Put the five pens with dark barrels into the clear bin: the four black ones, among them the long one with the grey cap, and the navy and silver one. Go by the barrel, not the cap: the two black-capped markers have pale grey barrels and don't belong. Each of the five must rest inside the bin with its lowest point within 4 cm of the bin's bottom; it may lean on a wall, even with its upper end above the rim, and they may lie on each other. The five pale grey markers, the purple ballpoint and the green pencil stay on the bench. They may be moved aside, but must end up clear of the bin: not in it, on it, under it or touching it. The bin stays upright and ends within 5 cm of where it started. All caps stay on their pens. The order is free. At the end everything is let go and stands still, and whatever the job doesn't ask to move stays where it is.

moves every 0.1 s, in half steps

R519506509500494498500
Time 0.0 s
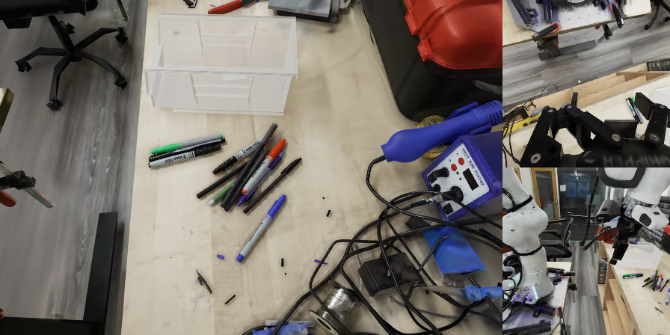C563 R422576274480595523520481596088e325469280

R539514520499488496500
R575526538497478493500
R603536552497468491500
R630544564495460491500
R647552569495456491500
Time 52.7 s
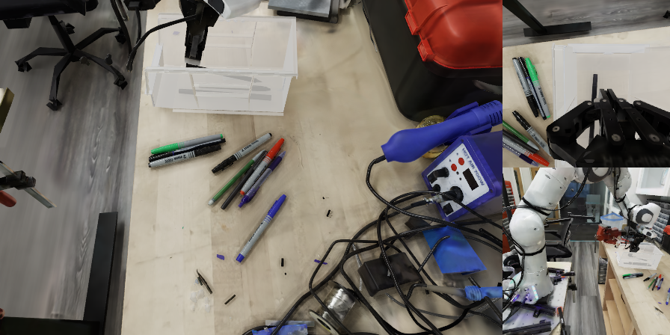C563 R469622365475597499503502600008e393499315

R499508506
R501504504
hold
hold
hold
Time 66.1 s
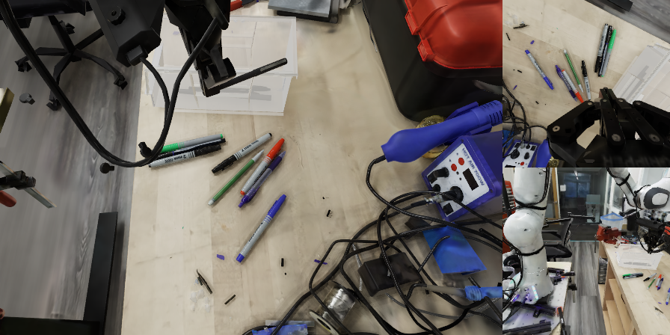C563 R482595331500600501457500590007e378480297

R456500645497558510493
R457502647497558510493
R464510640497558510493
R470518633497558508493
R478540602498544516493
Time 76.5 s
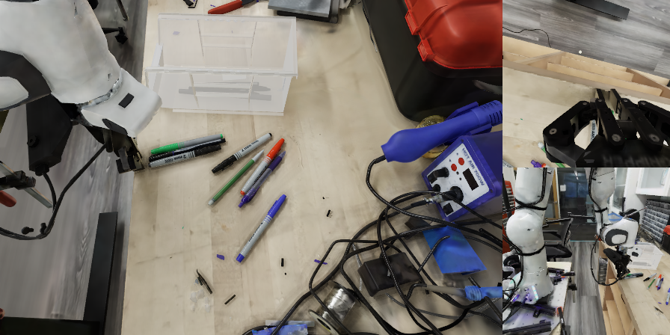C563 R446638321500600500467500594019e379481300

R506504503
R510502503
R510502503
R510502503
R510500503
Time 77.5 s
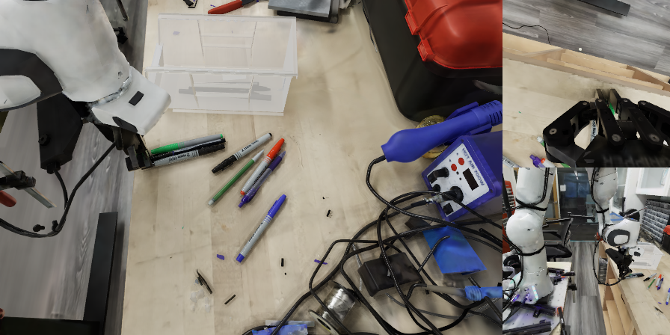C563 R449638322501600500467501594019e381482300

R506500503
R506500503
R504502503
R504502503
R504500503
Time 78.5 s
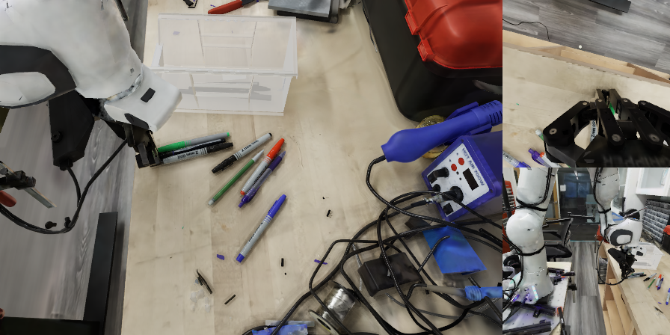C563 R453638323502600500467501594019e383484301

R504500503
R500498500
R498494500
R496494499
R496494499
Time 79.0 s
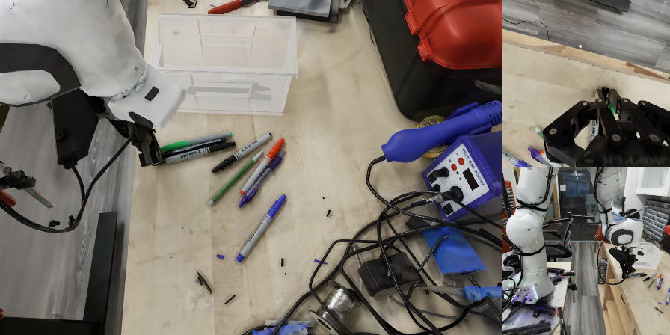C563 R454638324502600500467501594019e383484301

R494496499
R494496497
R492496497
R492496497
R494496499
R496496499
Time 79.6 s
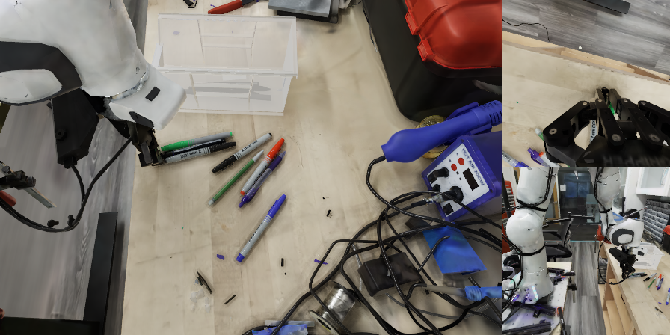C563 R454638323501600500467500594019e383484301

R498496500
R498496500
R498496500
R498496500
R498496500
R498496500
R498496500
hold
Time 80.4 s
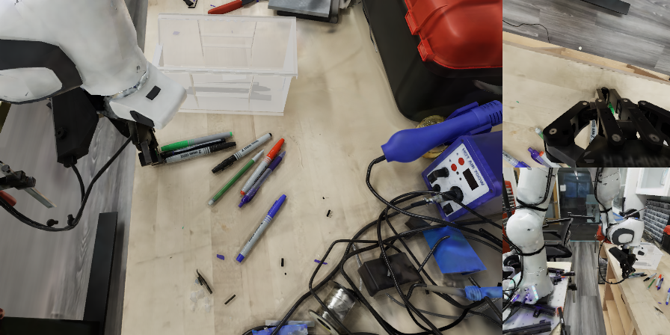C563 R454637323500600500467500594019e383484301

hold
hold
hold
hold
R496500499500498500481
R498500500500498500481
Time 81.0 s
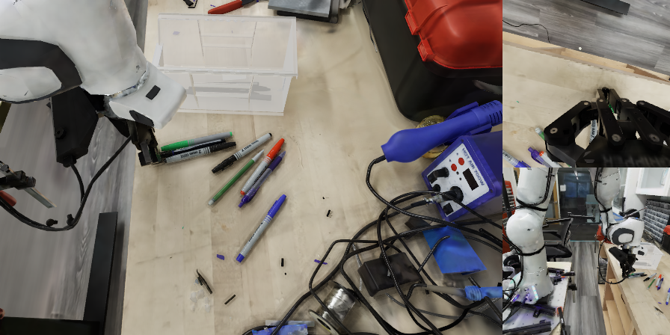C563 R454637323500600500467500594016e383484301

R498500500500498500484
R500500500500498500487
R500500500500498500487
R500500500500498500487
hold
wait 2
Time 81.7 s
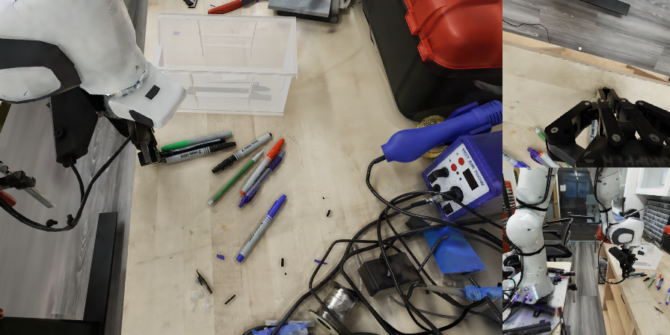C563 R453637323500600500466500594013e382483301

hold
R500480498
R500460498
R505436505
R508420511
R515420521
R522428530
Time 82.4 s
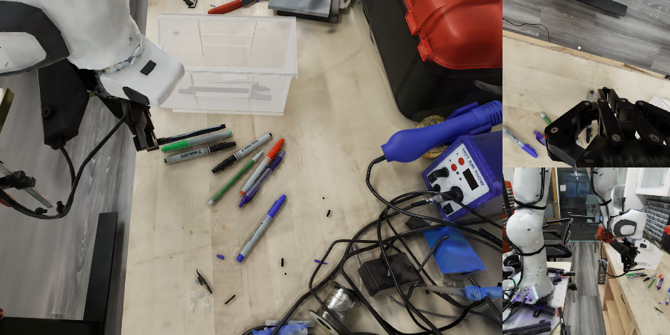C563 R454627325500600500466500594013e376479299

R518454525
R515478519
R511496510
R509504505
R509506505
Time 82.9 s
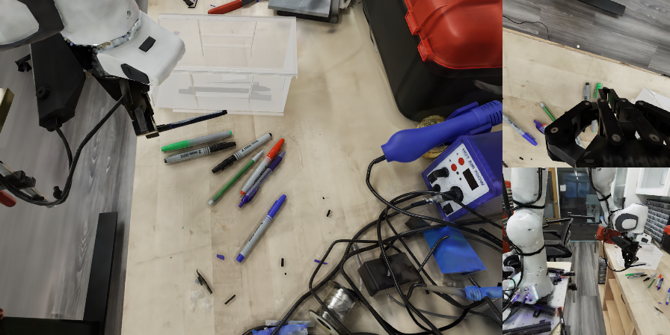C563 R455621327500600501465499594013e373477298

R511504506
R511504506
R510506503
R508508501
R506508499
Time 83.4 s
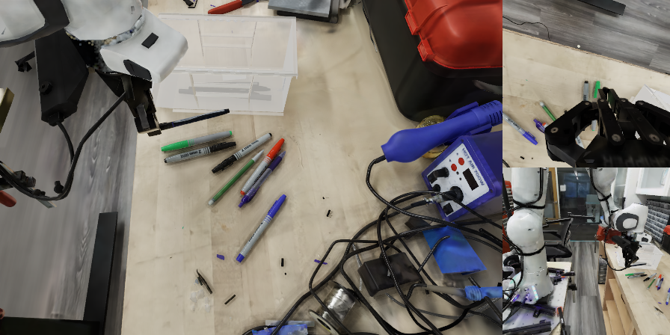C563 R456621328500600500466500594013e373478299

R505506497
R503502496
hold
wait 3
R498472500
R498448500
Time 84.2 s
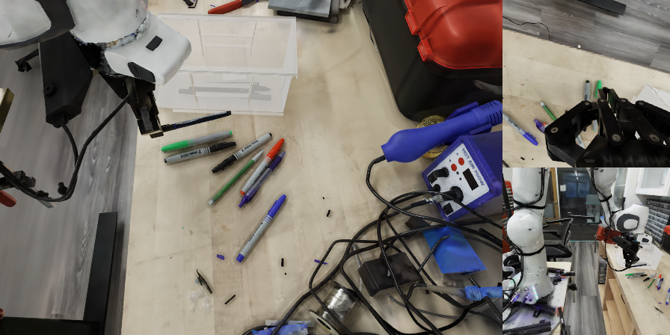C563 R457621328500600499466501594013e373478299

R498404500
R496366499
R496352528502508500490
R496352556502518500490
R498398603500530502490
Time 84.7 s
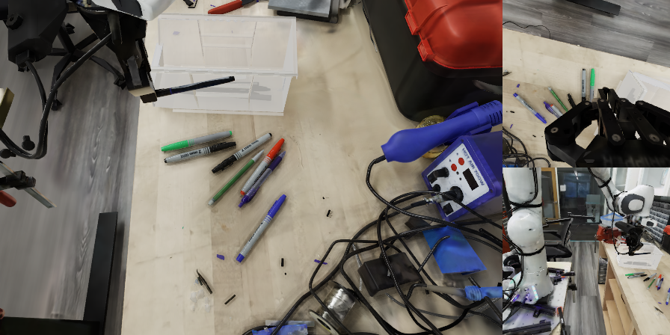C563 R459602331500600500469500595013e364473295

R503446638499538504490
R508488657499542504490
R518514661499544506490
R523546631498538512490
R525566603498530516490
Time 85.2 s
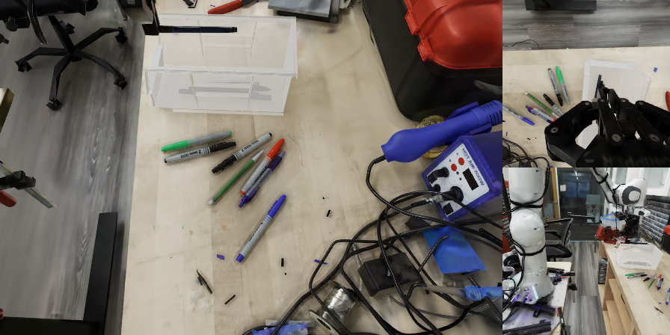C563 R459595359498600500496500600013e368477303

R523588562499520520490
R518600539501512522490
R511604524504508525490
R507602517504506525490
R506586513505502521490
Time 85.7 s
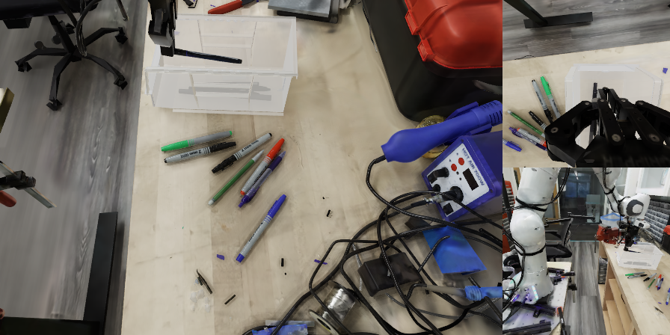C563 R460612364486599497503503600013e381486311

R504572513507500519490
R502558514507500517490
R500548514508500515490
R500530516508498511490
R500516516509498509490
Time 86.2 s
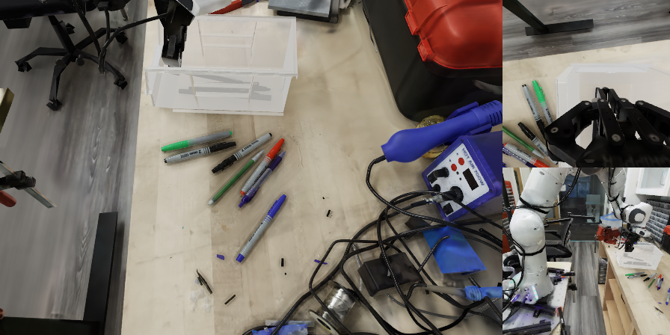C563 R461622364480598496503504600013e388493314

R498506514509498507490
R496502514509500505490
R496502512509500505490
R494502511509500505490
R497502508507500505490
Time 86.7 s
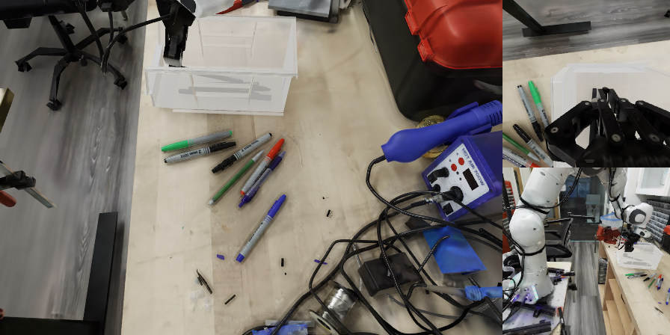C563 R461623365478598499503502600013e389493313

R497502504
hold
hold
hold
hold
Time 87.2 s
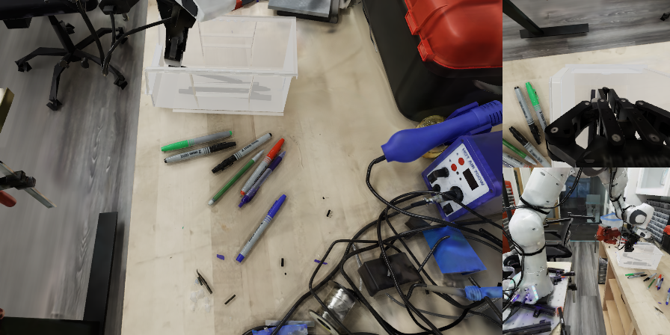C563 R461623366476597501503500600013e390494313

hold
hold
hold
R500498498500500500514
R500498498500500500512
R502474498499500494512
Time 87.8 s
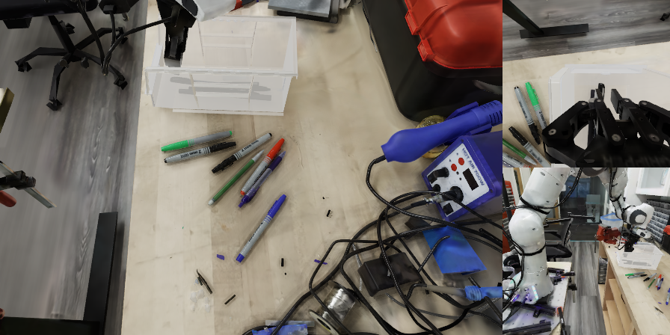C563 R461623366476597501503500600023e389493313

R502452498500500488500
R502408498499500478500
R501374496497500467500
R528358490496500463500
R555358484495502465500
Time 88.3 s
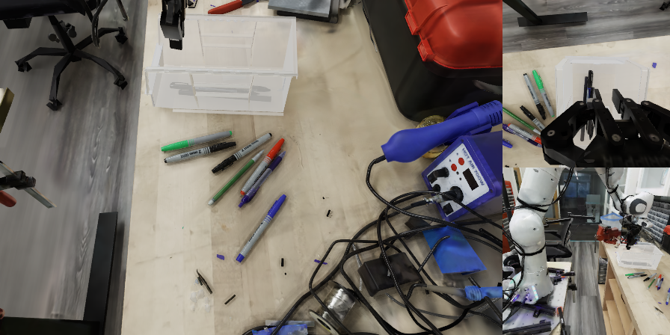C563 R464609368486599501502499600026e383487311

R594384480496502473500
R625414477497502481500
R632442482496502487500
R633460488495500491500
R610480495495498495534
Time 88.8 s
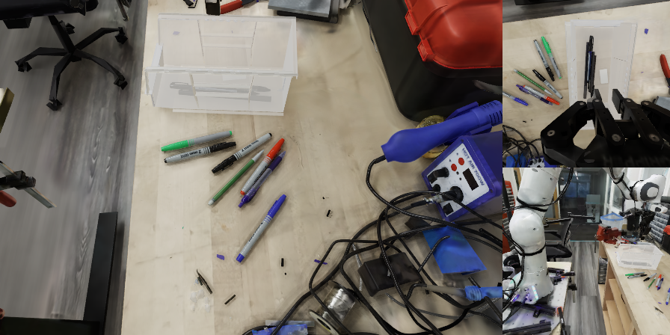C563 R485588365499600502504498600027e383487309

R589490499494498497534
R559500501494498497531
R536502499494498497522
R521504497494498497513
R513502496494498497505
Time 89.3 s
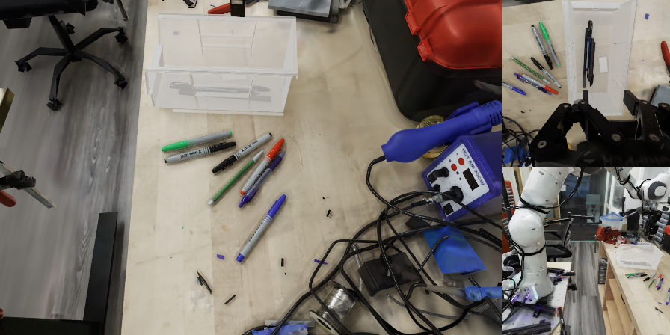C563 R493587366499600502504498600060e389493311

R511500494494498497500
R509500493494498497500
R507502495
R504504499
hold
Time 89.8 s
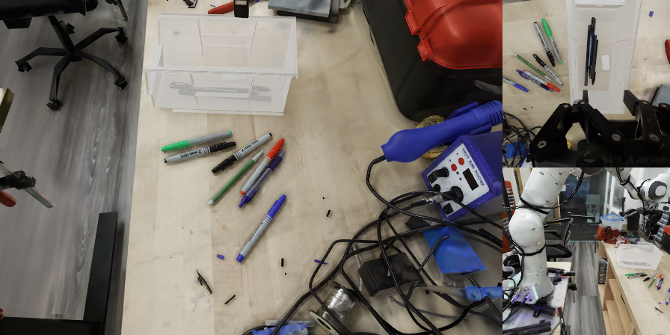C563 R494587365500600500503500600060e390493311

hold
hold
hold
hold
hold
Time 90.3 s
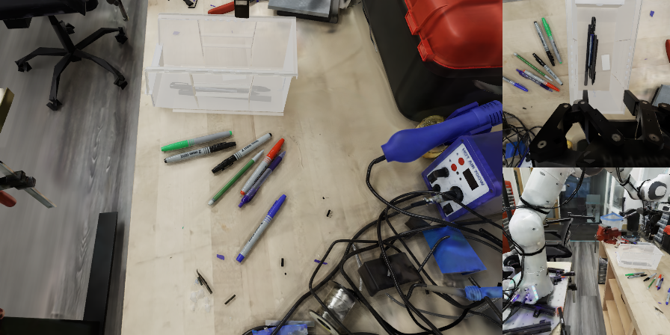C563 R494588365500600500502500600060e390493311

hold
hold
hold
hold
hold
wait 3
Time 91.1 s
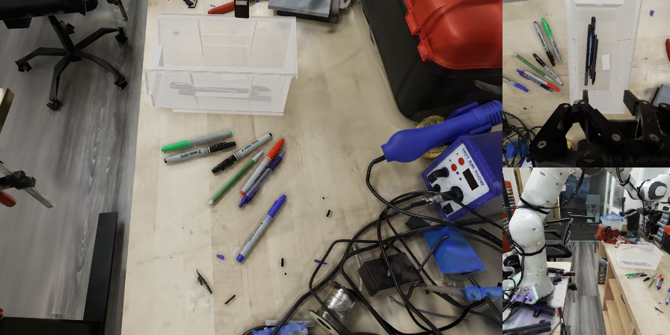C563 R494588365500600500503500600060e390493312

hold
hold
hold
hold
hold
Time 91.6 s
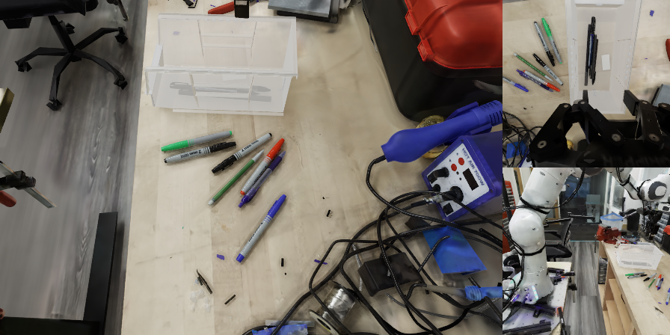C563 R494588365500600500503500600060e390493312

done
